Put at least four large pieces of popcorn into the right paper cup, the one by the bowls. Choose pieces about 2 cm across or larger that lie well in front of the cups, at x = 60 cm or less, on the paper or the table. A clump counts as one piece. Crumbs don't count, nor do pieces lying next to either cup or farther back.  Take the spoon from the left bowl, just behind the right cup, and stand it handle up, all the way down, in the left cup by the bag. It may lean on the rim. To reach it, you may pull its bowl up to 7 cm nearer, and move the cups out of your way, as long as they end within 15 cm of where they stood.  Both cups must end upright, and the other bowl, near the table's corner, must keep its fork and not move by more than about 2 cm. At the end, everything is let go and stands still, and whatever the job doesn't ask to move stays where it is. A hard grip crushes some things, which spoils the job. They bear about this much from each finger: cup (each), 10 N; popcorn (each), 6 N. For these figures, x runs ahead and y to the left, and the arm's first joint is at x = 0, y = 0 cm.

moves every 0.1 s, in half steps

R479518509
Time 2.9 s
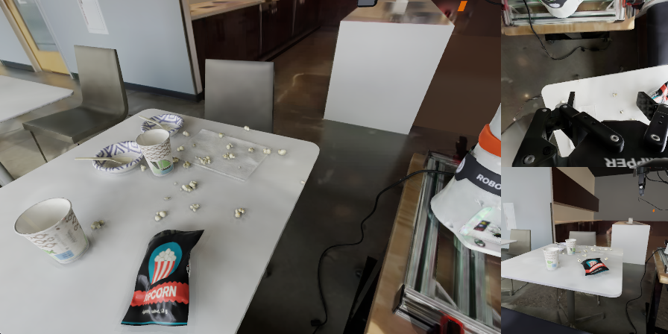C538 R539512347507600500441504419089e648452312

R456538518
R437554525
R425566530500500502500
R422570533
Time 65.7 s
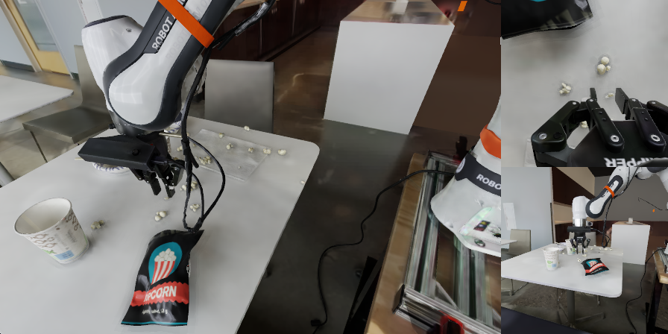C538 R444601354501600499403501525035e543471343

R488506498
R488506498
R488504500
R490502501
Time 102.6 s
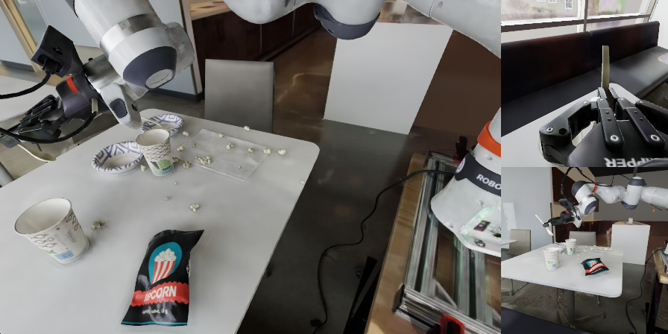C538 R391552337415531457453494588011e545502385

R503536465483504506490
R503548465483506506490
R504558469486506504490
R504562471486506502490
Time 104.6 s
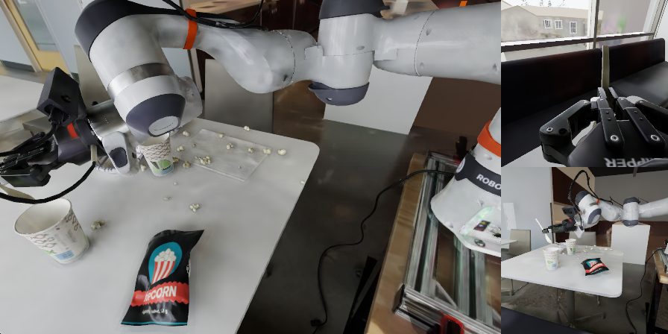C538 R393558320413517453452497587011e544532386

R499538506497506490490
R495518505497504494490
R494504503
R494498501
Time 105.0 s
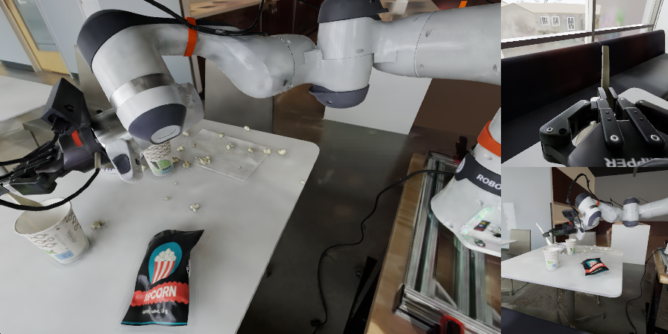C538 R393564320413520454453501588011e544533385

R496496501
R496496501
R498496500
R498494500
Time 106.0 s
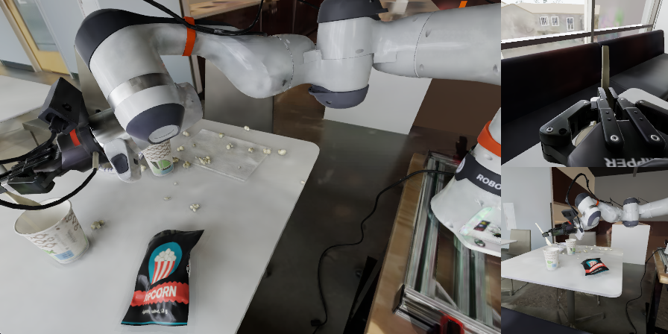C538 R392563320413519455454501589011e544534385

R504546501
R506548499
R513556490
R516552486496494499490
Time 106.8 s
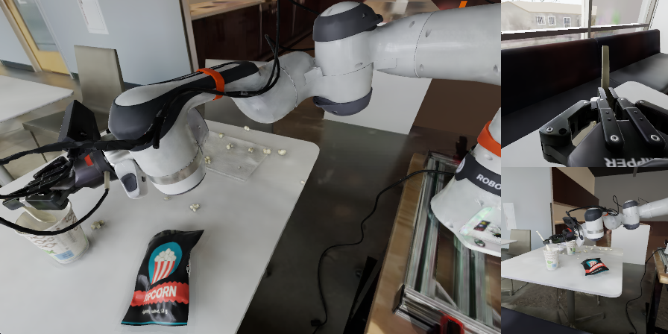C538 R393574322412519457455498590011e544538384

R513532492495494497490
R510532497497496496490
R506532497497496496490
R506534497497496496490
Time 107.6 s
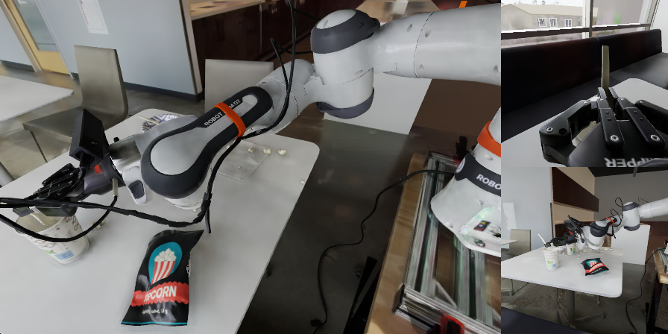C538 R394577322412518456455499589011e545540383

R501520494499496496490
R503522494499496494490
R503524495499496494490
R504518497
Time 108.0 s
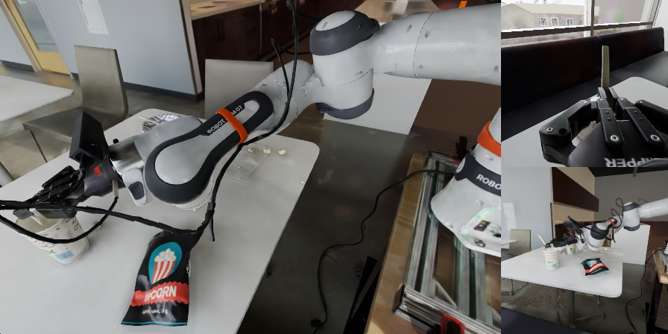C538 R394579321413519455454500589011e545541383

R502510498
R502506498
hold
hold
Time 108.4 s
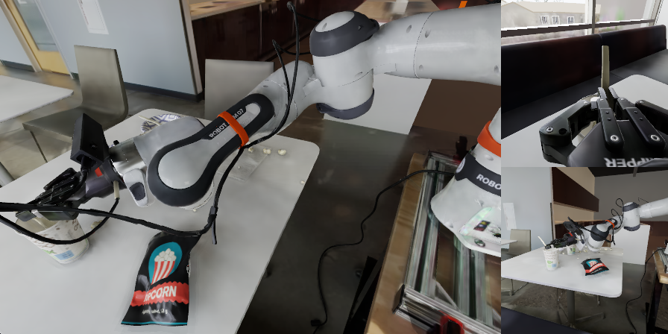C538 R394580321413520454453500588011e545541383

hold
hold
R500500500500500500516
R500500502500500500516
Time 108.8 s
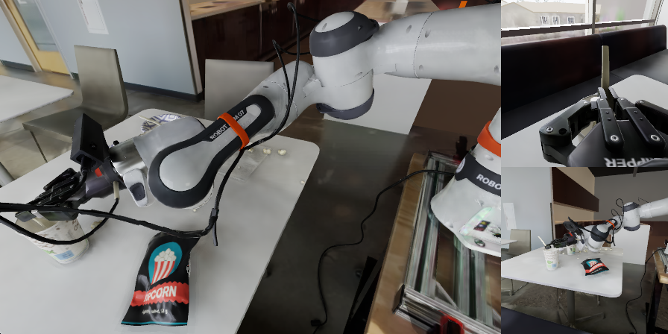C538 R394580321413520454453500588015e544541383

R500500500500500500516
R500500500500500500506
hold
hold
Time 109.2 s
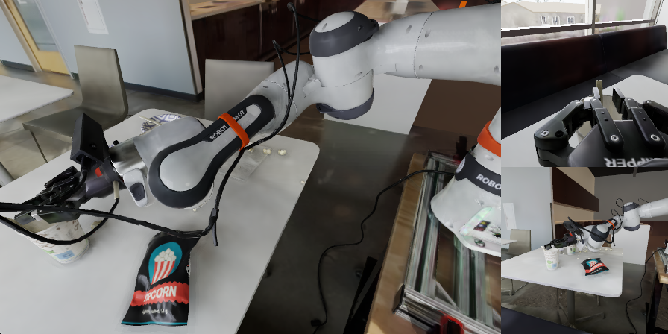C538 R394580321413520454453500588026e545540383

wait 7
R519480509
R537460519
R559432530
R580408541
R597394547500500500500
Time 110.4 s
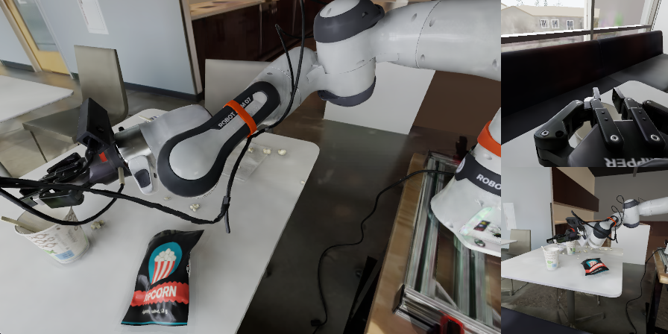C538 R398571325413517455454500589026e547534388

R608388550
R591422534
R569460517
R547488506
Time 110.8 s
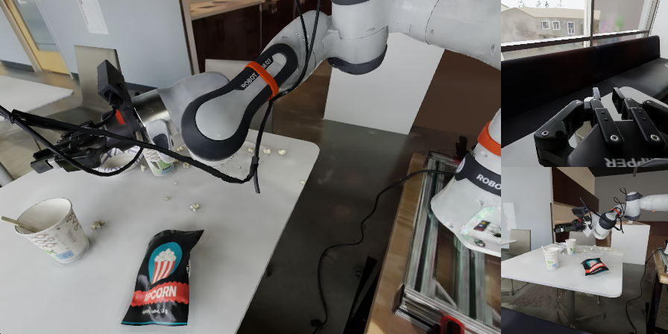C538 R407559330413517454453499588026e553521397

R530500498
R522498497
R516496500
R512492500
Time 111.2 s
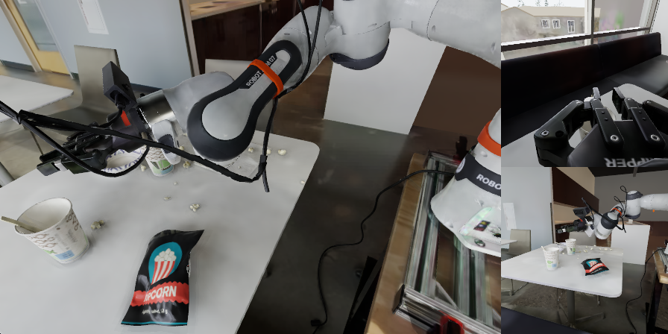C538 R410560330413518454453501588026e554519398

R508492503
R505494503
R503498504
hold
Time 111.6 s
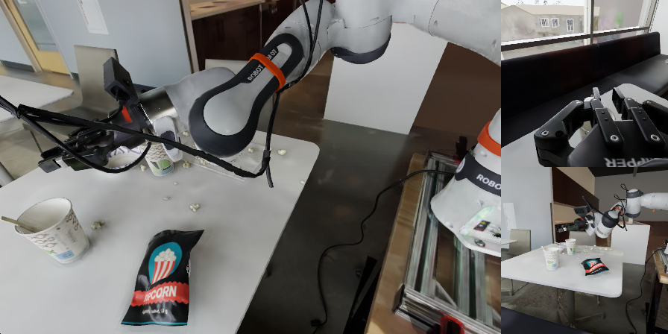C538 R411558330413519454454500589026e554516398

hold
hold
hold
hold
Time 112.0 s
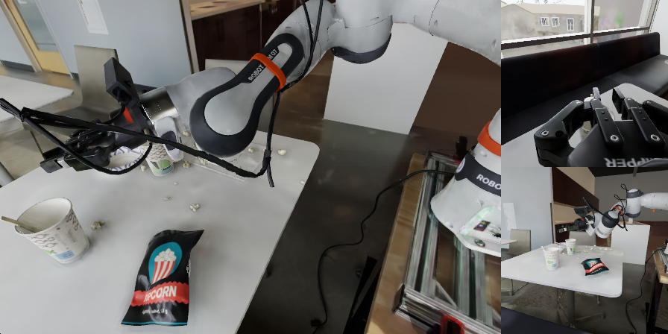C538 R411559330413519454454500589026e555516398

hold
hold
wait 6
R496498501
R496496501
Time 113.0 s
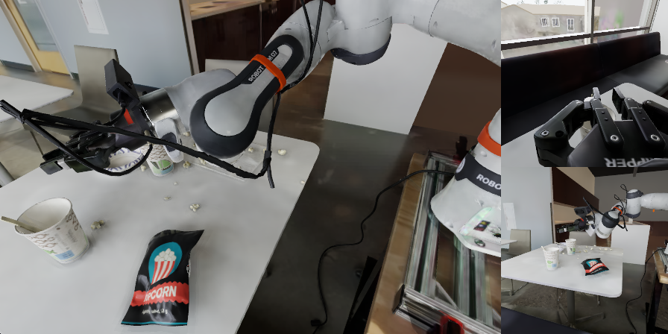C538 R411559330413519454453500589026e555517398

R496496503
R496498503
hold
hold
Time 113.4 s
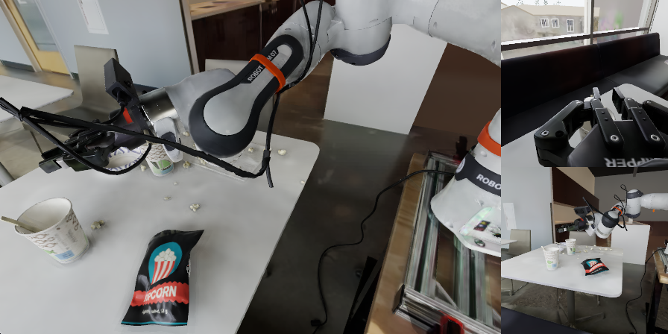C538 R411559330413518455454500589026e555517398

hold
hold
hold
hold
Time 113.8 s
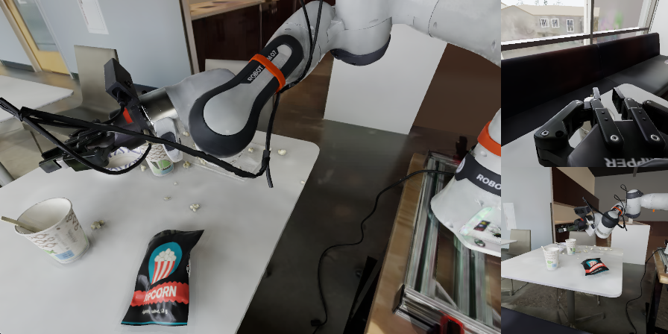C538 R411559330413518455454500589026e555517398

done
